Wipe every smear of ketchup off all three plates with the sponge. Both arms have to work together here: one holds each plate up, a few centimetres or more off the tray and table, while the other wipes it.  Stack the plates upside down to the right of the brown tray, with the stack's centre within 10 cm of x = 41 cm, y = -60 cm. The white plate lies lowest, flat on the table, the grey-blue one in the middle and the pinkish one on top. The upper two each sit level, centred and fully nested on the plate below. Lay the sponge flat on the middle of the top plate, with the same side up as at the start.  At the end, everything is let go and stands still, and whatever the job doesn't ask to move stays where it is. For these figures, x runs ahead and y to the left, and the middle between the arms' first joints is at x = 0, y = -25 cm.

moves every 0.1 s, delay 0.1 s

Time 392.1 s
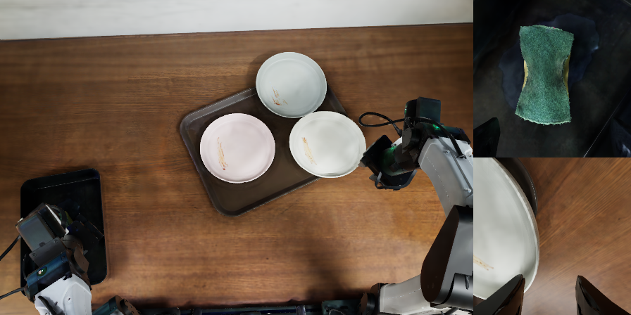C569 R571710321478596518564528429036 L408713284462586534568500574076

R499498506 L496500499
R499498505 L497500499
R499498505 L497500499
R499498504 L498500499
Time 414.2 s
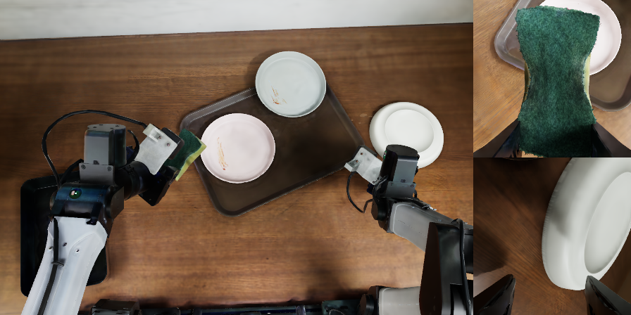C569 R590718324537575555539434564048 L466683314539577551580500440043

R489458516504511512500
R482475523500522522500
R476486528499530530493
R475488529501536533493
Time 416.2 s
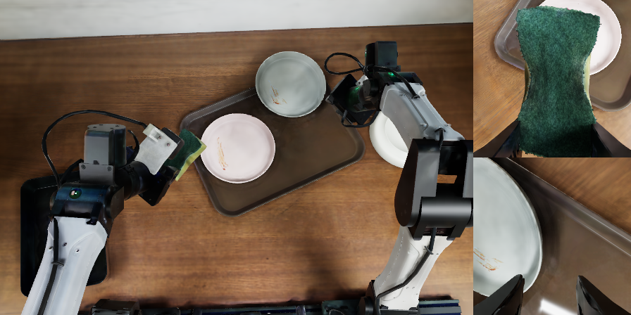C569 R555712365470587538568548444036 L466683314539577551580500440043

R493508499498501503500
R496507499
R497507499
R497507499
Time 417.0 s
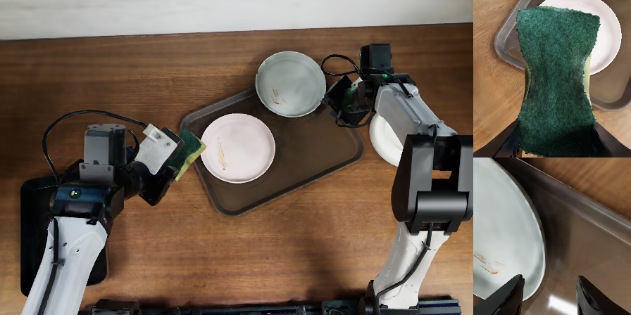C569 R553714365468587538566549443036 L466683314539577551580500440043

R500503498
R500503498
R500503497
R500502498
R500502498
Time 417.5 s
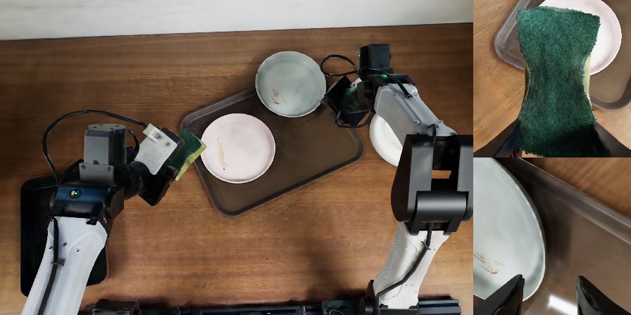C569 R553714365468587537566549443036 L466683314539577551580500440043

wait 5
R495504504502500501500
R489507507504499502500
R488513507502500502500
R489517505
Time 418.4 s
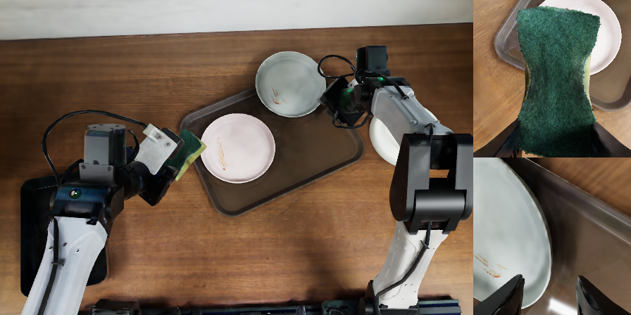C569 R550716367467585540566552446036 L466683314539577551580500440043

R492518505
R494517506
R496510506
R498505506
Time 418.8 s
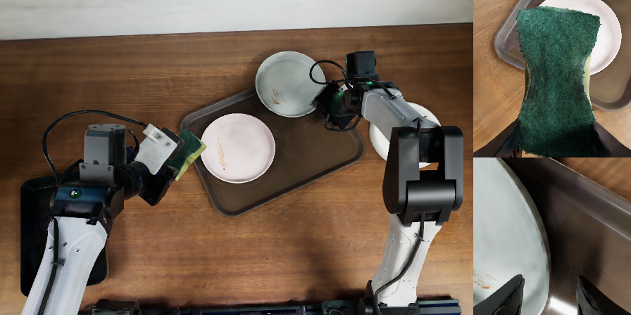C569 R548723368466586539566551445036 L466683314539577551580500440043

R499501505
R500500505
R500501504
R500501504
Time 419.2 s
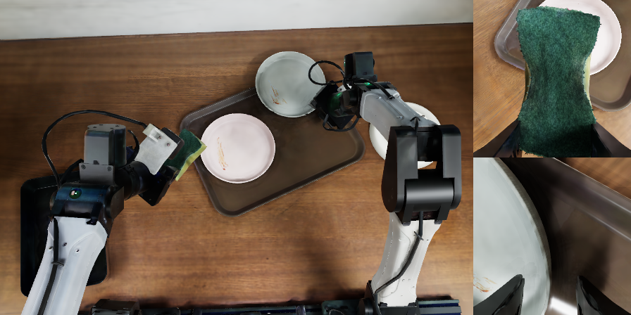C569 R548723368466585539565552445036 L466683314539577551580500440043

R500500504
R500501504
R501501503
hold
hold
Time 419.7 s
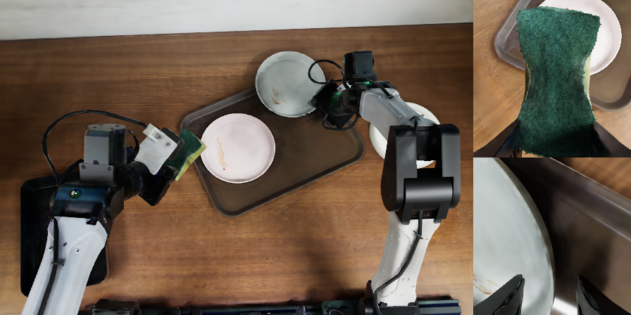C569 R547723369465585540565552445036 L466683314539577551580500440043

hold
hold
R499503501500500500488
R498506502500500500488
R498505502500500500481
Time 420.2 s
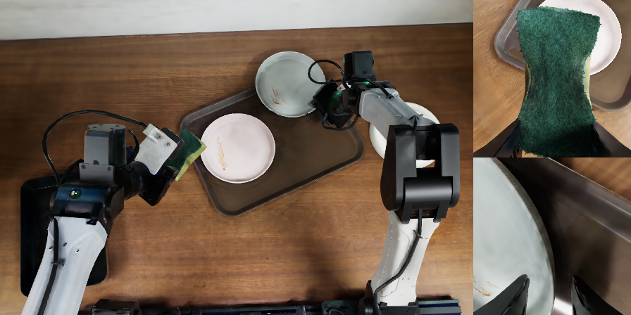C569 R547723370465585540565553445025 L466683314539577551580500440043

R498504501500500500486
R499503500500500500483
R500501500500500499489
hold
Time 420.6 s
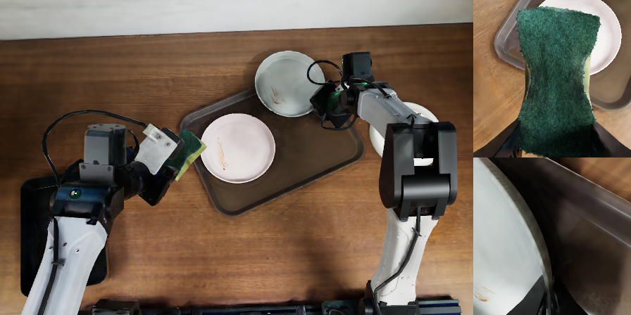C569 R547725370465585540564553445004 L466683314539577551580500440043

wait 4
R502487501502500499496
R504474503504500499496
R504457502504500499496
R504441502504500499496
R497430495505496499496 L522497512499498501490
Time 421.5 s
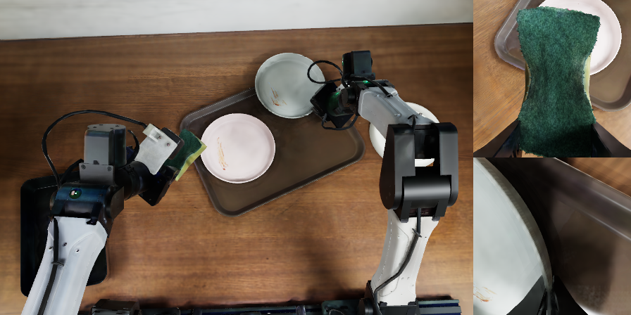C569 R548722367467588534565548441004 L466683314539577551580500440043

R490421491508491499497 L545495523498495501490
R479431472505483499497 L560491534498492502490
R473446457502477498497 L560485540499487502490
R471456445500473497497 L558483543500485502490
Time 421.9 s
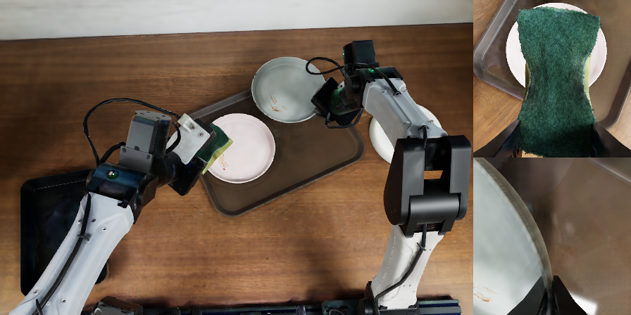C569 R543709356467591525574541446004 L485684321537580547579499439043

R471460436499472497497 L558484543500484501490
R481467457502480499497 L558484543500484501490
R491473482506488501497 L559485541500485502490
R499481497506495502497 L537487530502488501490
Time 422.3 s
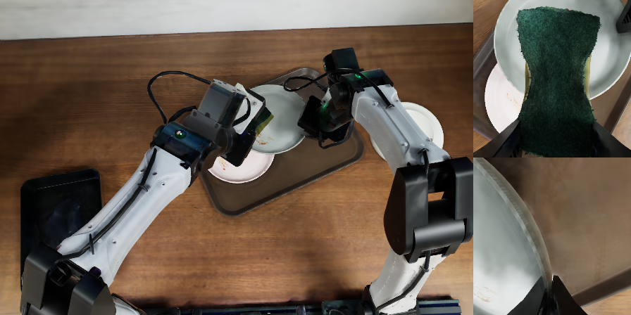C569 R535702341466593512586536463004 L507682333530583547585499447043

R501485497504498502497 L515489518503490500490
R501485497504499503497 L500490509503493500490
R501485497503499503497 L499489508503495500490
R500486498503499503497 L500490506503497500490
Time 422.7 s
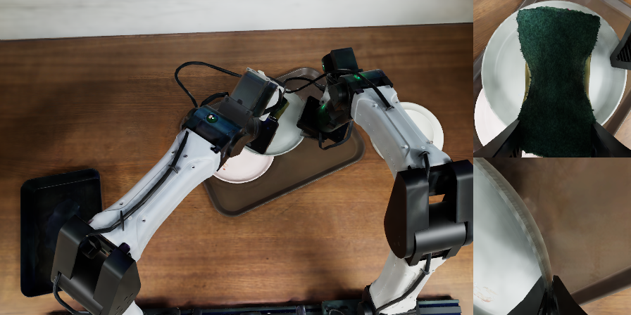C569 R535701340467593513587535465004 L511682336527583549588499452043

R500489500503499503497 L500490506503498500490
R500494500501500503497 L501493505
L501497502
hold
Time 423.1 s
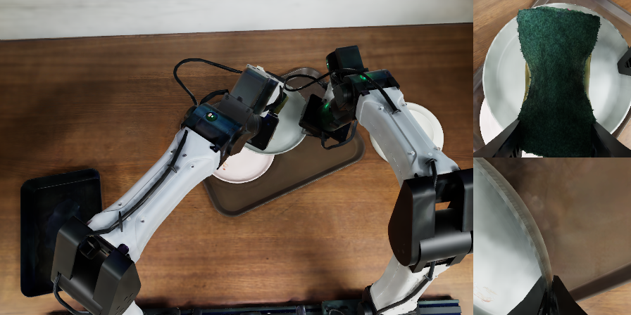C569 R535698340465592515586538467004 L510679338526581552589500454043

hold
hold
hold
hold
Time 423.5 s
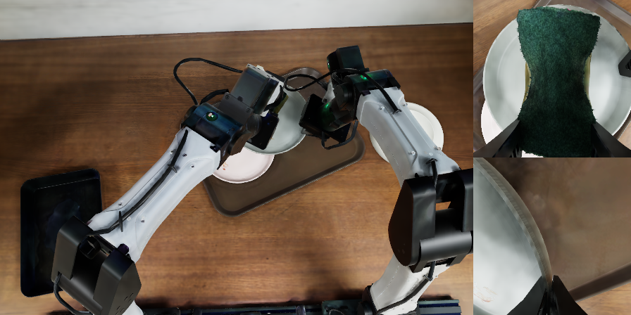C569 R535698340464592515586539467004 L511679338526581552589501454043

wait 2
L507525500498491501490
L513549499495481503490
L512560498495479503490
L503559496496480503490
L494547497498483502490
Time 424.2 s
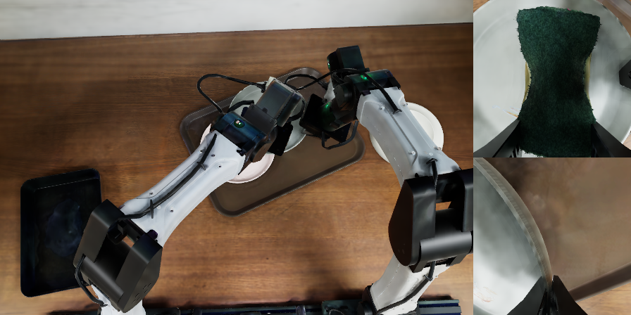C569 R535698340464592515586539467004 L517694338518583552594501467043

L492540496499486502490
L488523496501495501490
L484508496501502502490
R498499500 L477504496500513503490
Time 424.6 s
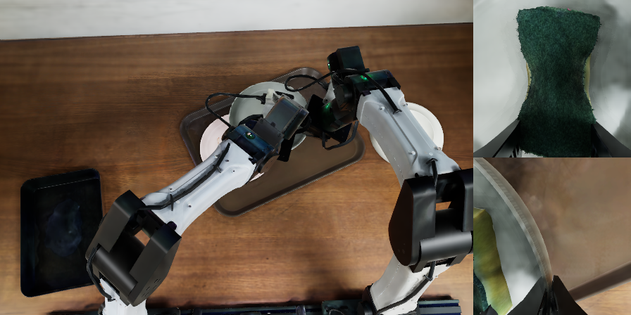C569 R536699340466593515586537466004 L518700339515582556597500474043

R497498501 L473502496500522503490
R497498501 L471510500498529503490
R497498501 L474519501495533504490
R498499501 L485511503497530502490
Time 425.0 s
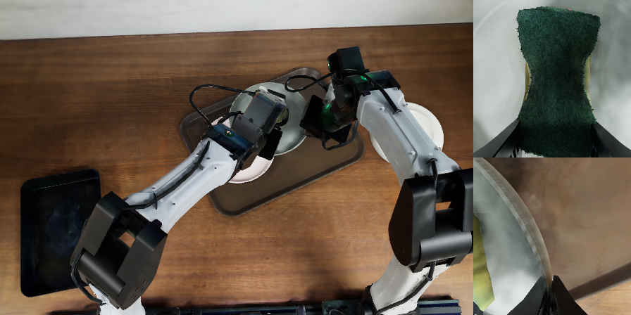C569 R535699340465592514586538466004 L512699341527581552589500455043

R498499501 L493502506499526500490
R498499501 L502502501499514499490
R499499501 L508502498498504498490
L511503493498491498490
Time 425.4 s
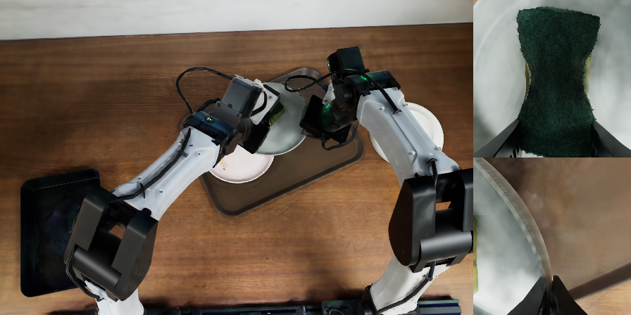C569 R535698340464592514586539466004 L510699343533582547581500442043

L514503491498481498490
L516503489498473498490
L515503490498469498490
L508504492499471500490
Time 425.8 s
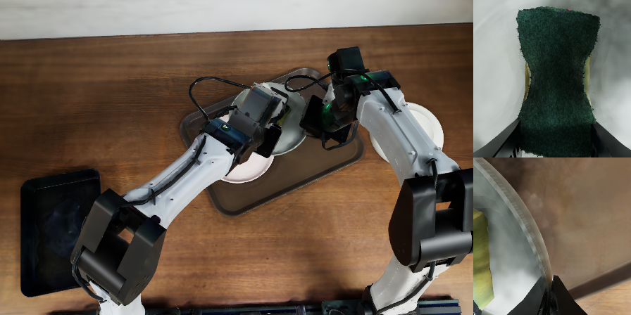C569 R535699340464592514586538466004 L516699340525582552591499458043

L502505495500475501490
L490505493500487502490
L481504490500497502490
L475505492500510503490
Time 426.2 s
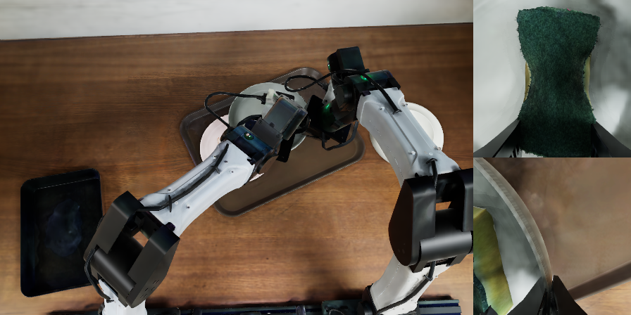C569 R535698340464592514586539466004 L518699338516581556596500473043

L470505493499520503490
L472505504499528503490
L478506512499532502490
L487505509499530501490
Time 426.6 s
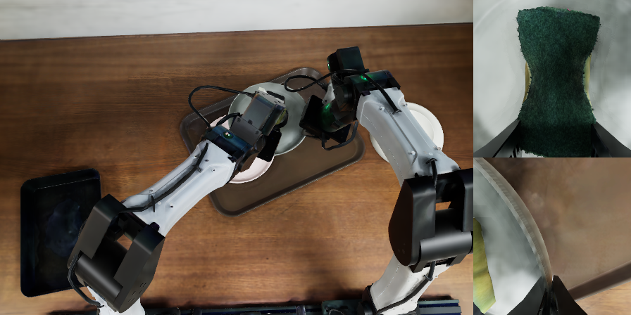C569 R535698340464592514586539466004 L510699341525581553590501456043

L496504505498527499490
L502486501500519498490
L503468499502513497490
L508451496503502497490
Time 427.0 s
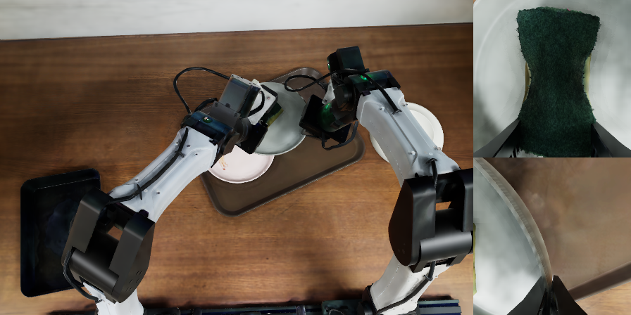C569 R535698340464592515586539467004 L508698342533583545580501440043

L512436495503492496490
L501444484504487496490
L490457473504485497490
L467471466503487497490
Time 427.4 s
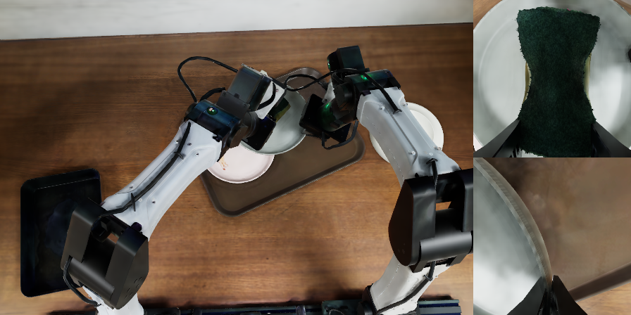C569 R535698340464592515586539467004 L511684338531582547584500445043

L452484462502491498490
L440495464503497498490
L433498469505501497490
L431501469506506497490
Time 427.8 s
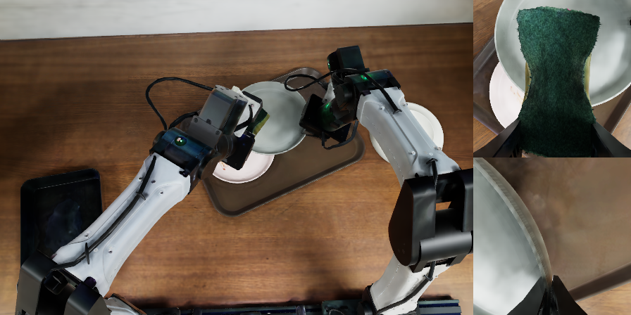C569 R535698340464592515586539467004 L493681327528581552588500453043

L436504466505511497490
L440505464506514496490
L443506464506516496490
L468505472505515497490
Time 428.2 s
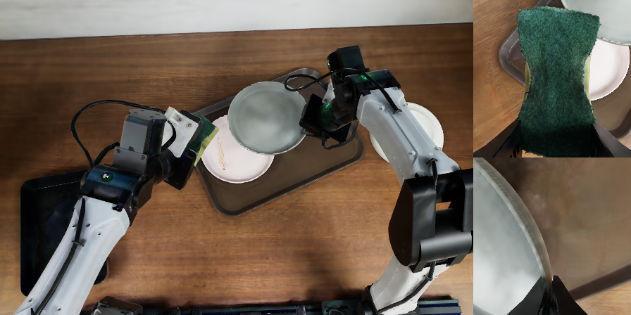C569 R535698340464592515586539467004 L467682319530578555588500452043

L494502482504514497490
L509503488502512497490
L507504489501508497490
L505504490500506497490
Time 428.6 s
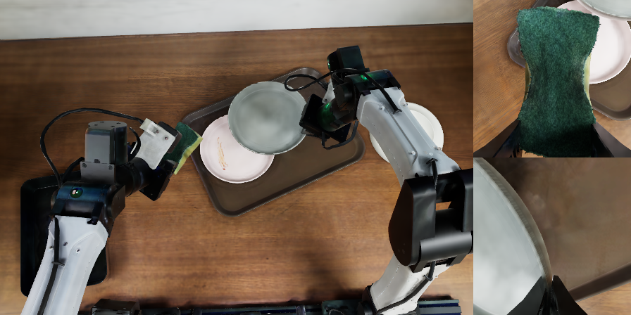C569 R535698340464592515586539467004 L465682317535576555583501445043

L503505490500504498490
L502502493500503498490
L501500496
hold
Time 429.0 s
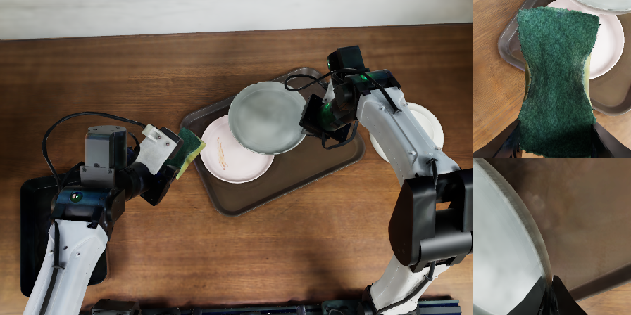C569 R535698340464592515586539467004 L466683314539575553581500441043

hold
hold
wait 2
R518485504504495487497
R536470509508489474497
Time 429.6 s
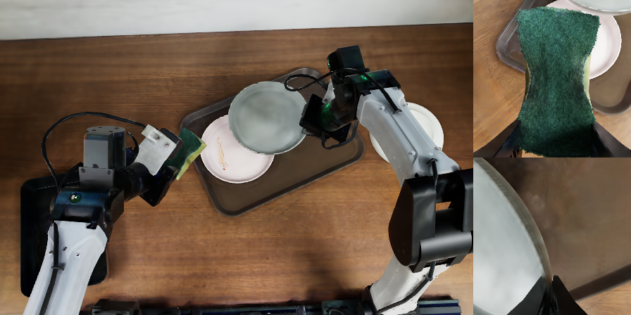C569 R536698339466593513587537466004 L466683314539575553581499441043

R549455517514484465497
R556448524518480460497
R560449520517479457497
R563447519517479455497
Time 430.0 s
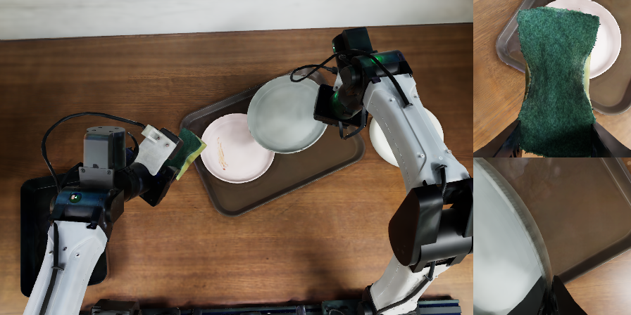C569 R550686344496598521599507485004 L466683314539575553581499441043

R565450517516479454497
R566452517516480453497
R568461516515481453497
R571475508511482451497
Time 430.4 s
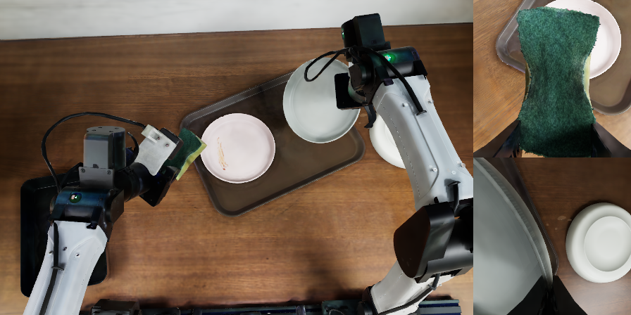C569 R566674353528584546594467502004 L466683314539575553581499441043

R572486504507484450497
R570491501504484449497
R567493499502485449497
R564496497500486449497
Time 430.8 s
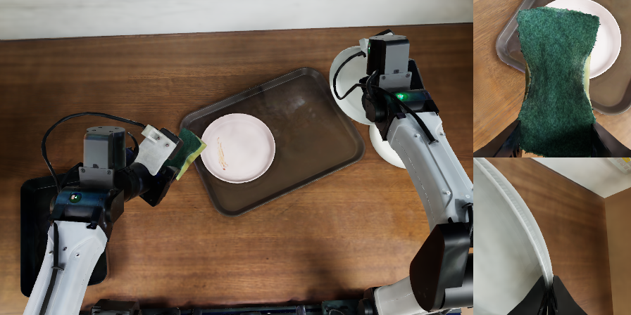C569 R586671360551551569569428502004 L466683314539575553581499441043

R558502496497487451497
R552509497494487453497
R540519499492487459497
R530534503490487464497
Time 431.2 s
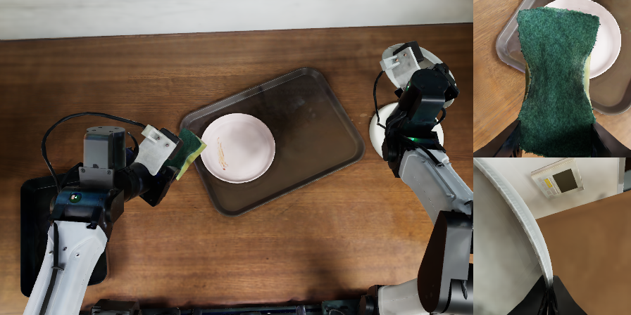C569 R607666361562513578529405493004 L466683314539575553581499441043

R518546502489488471497
R512548502490489476497
R502542499491491485497
R496536497492494492497
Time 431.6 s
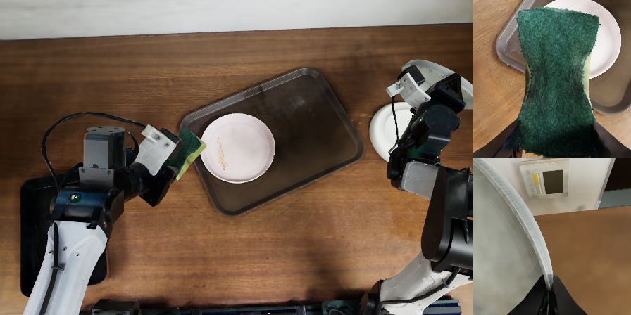C569 R613679360556501583504400498004 L466683314539575553581499441043

R493528495495496496497
R495524495497498498497
R497526496496499499497
R498526498496499499497
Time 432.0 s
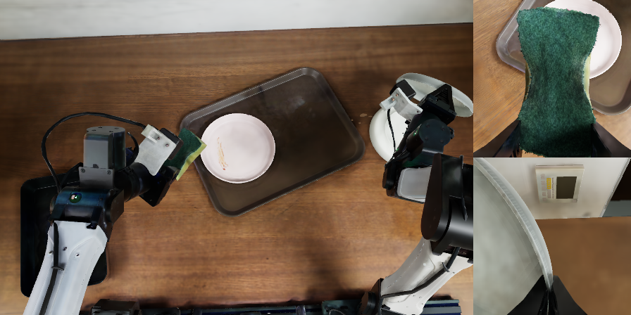C569 R612685359554501584501400500004 L466683314539575553581499441043

R498519499497499500497
R498516499496499500497
R498516499495499501514
R498515499495499501511
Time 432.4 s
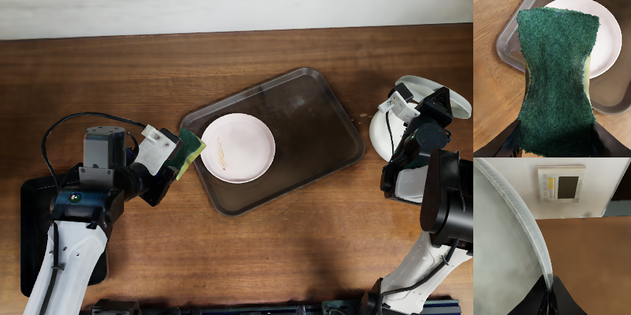C569 R612686359554499584500400499006 L466683314539575553581499441043

R498515499495499501507
R498515499496499501500
R499512499497500500500
R499507499
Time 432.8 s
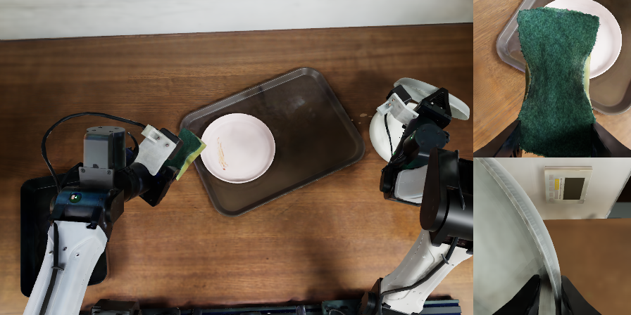C569 R612689359554502584501400502014 L466683314539575553581499441043

R496497494500500500514
R493488490502500500514
R489490483500500502518
R484488479500500503512
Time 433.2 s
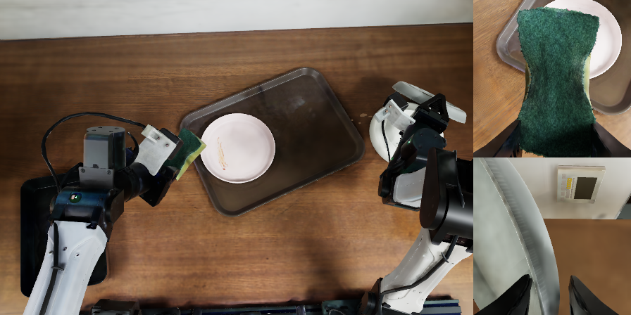C569 R610693355553507584502400508033 L466683314539575553581499441043

R482496477496500506510
R483505475493502509505
R486510477491503511500
R488512480490503512500
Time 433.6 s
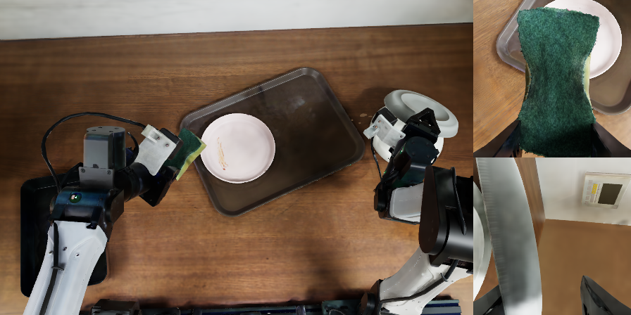C569 R603700346550527582510404525042 L466683314539575553581499441043

R492507490492503513500
R494500499493503514500
R491505492494503513500
R486506487496503511500
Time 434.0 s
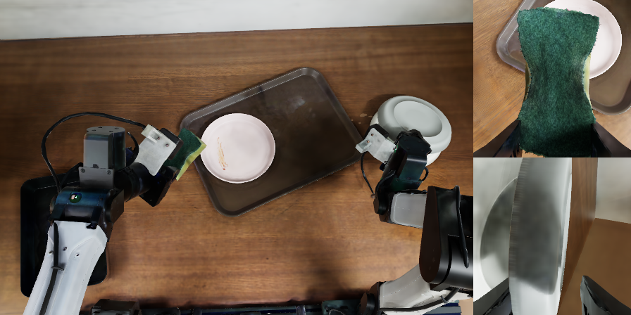C569 R600712339547552571524415546042 L466683314539575553581499441043

R482500481499502508500
R480496476500501507500
R484478485502502507507
R487466495502502507507
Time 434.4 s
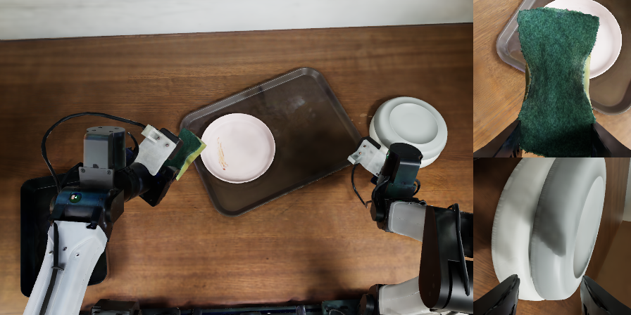C569 R593715330542563566531422555046 L466683314539575553581499441043

R497467504490503512519
R505470513479503518516
R512465532478503521519
R518465546481503522513
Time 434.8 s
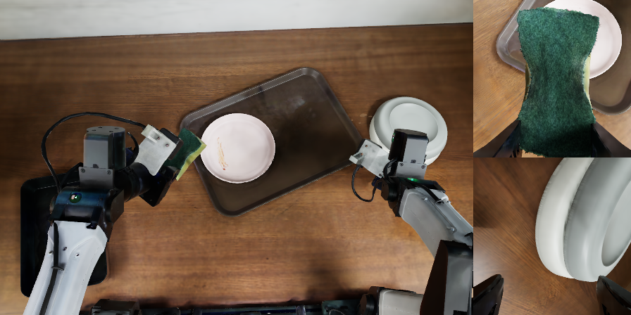C569 R593710326531587539543450575070 L466683314539575553581499441043

R521477553480502523515
R522486555479501524510
R521494551482500521511
R519499547486499518507
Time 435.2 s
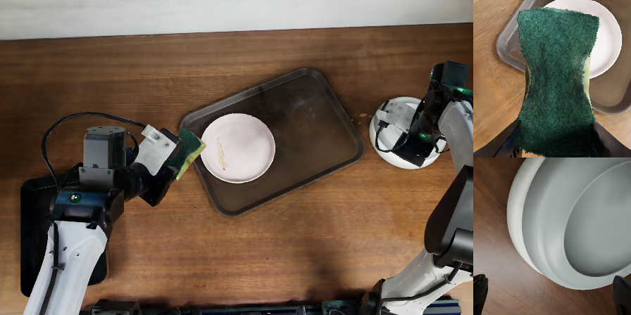C569 R601707340508600505556492583088 L466683314539575553581499441043

R512506535494498512505
R508513526499498507500
R503507513501499504500
R503500509
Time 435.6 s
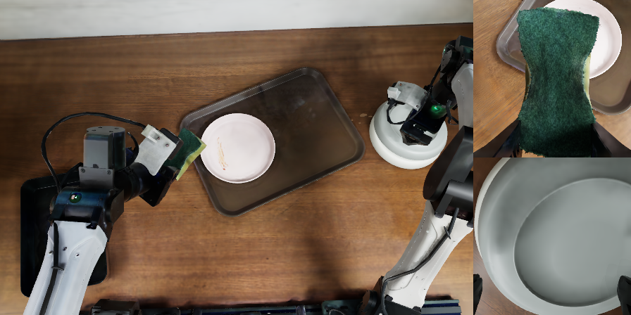C569 R604712347497600495555506583092 L466683314539575553581499441043

R503494507
R504493507503500500500
R504494506
R504496504
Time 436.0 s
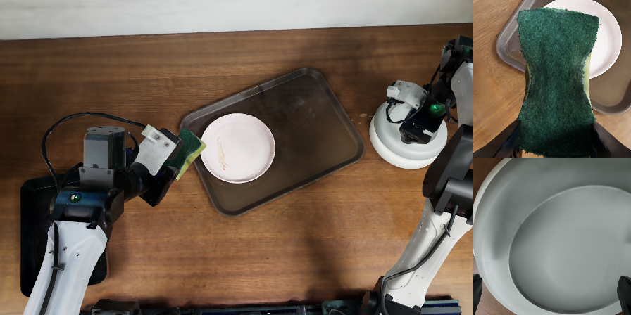C569 R604711349497600497555504583092 L466683314539575553581499441043

R502499501
hold
hold
hold
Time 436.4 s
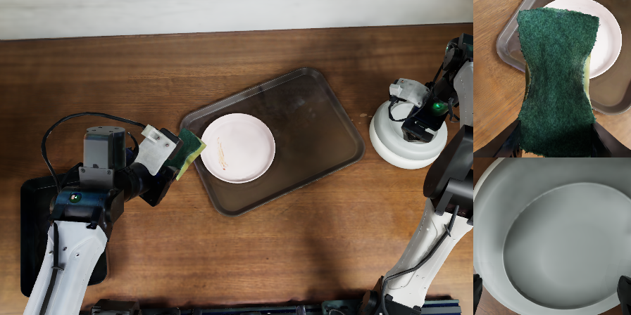C569 R605711349497600498555504583092 L466683314539575553581499441043

R502503505500497500500
R505506510501494499500
R507508514501491499500
R507509514501490499500
R504514505499492500500
